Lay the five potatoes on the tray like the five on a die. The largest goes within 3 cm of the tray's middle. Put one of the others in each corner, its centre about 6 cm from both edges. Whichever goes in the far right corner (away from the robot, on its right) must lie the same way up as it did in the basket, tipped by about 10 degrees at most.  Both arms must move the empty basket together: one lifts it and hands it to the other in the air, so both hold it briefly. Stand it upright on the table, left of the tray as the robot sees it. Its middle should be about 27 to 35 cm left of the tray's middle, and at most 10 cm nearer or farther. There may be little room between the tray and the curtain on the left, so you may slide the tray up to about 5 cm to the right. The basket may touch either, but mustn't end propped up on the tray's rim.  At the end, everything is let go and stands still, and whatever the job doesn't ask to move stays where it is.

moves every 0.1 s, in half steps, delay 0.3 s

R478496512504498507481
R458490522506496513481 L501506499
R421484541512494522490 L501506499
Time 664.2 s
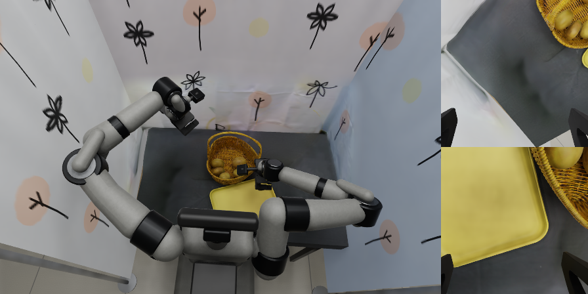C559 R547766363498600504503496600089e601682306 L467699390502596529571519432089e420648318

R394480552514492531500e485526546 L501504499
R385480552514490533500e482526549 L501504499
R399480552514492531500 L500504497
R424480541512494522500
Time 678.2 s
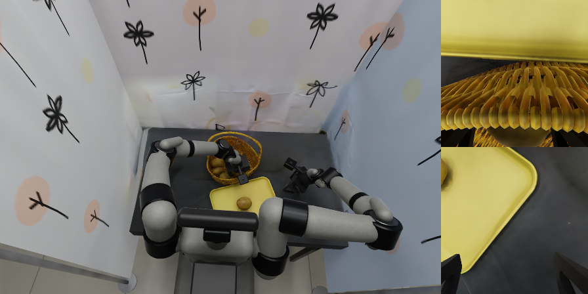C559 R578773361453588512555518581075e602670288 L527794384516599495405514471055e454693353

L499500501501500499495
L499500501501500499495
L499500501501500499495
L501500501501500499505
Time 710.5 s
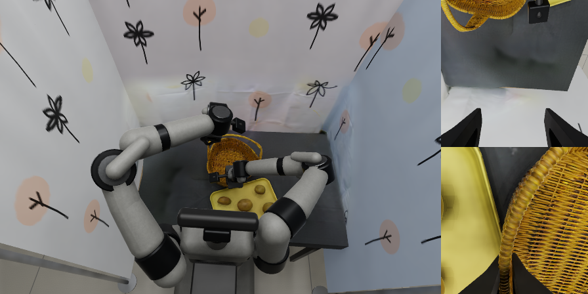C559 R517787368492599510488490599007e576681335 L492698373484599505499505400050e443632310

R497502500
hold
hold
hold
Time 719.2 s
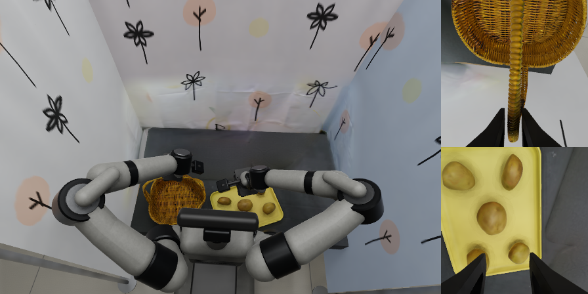C559 R524749346490599508476489597035e581646299 L455731350473596501509504400033e427636293

hold
hold
L504482499
L510464499
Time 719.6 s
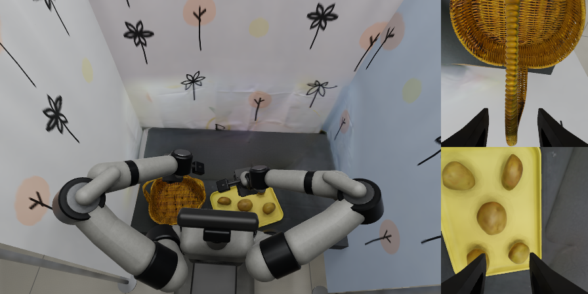C559 R524749346490599508476489597035e581646299 L455732349473596501508503400039e428636293

L515440502
L521424505
L515436508
L509456508
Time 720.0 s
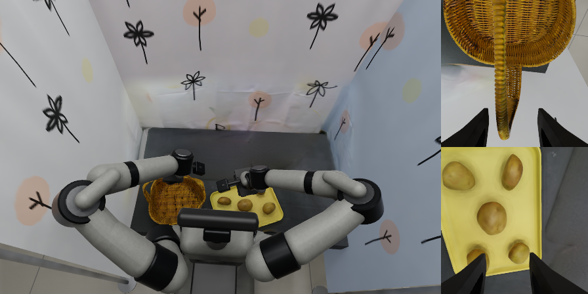C559 R524749346490599508476489597035e581646299 L457727347473596497508500400039e429635291

L503478503
L500490503
L500494503
L500496503
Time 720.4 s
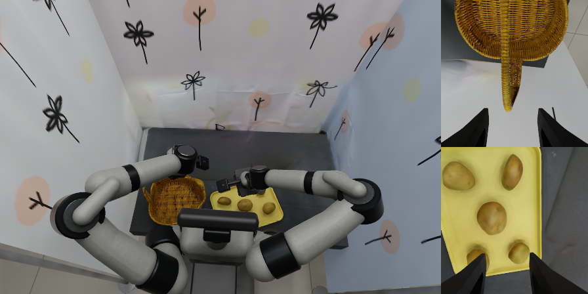C559 R524749346490599508476489597035e581646299 L460718348473596499508501400039e430634286

L499496501
L500496503
L499496501
hold
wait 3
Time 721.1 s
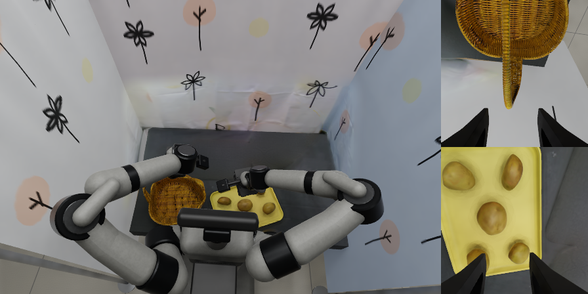C559 R524749346490599508476489597035e581646299 L460718348472596499508501400039e430634285

hold
hold
hold
hold
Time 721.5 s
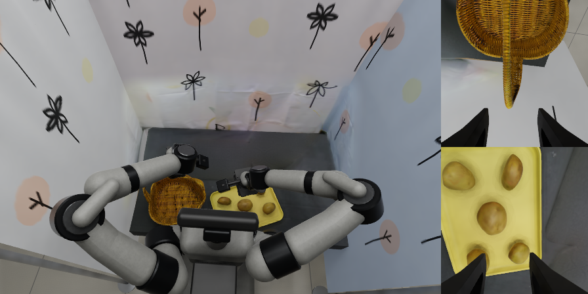C559 R524749346490599508476489597035e581646299 L460718348473596499508501400039e430634285

hold
hold
hold
hold
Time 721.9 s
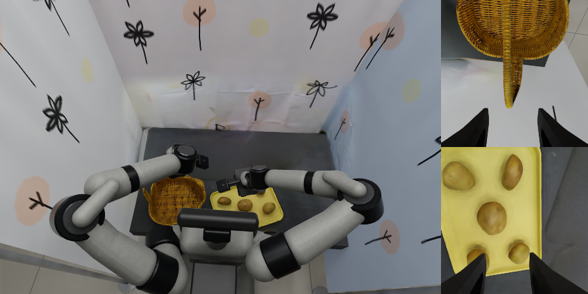C559 R524749346490599508476489597035e581646299 L460718348473596499508501400039e430634285

hold
hold
hold
hold
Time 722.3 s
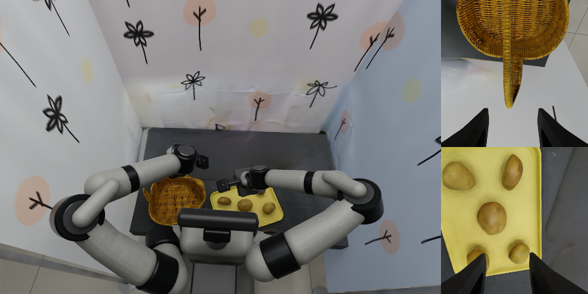C559 R524749346490599508476489597035e581646299 L460718348473596499508501400039e430634285

done
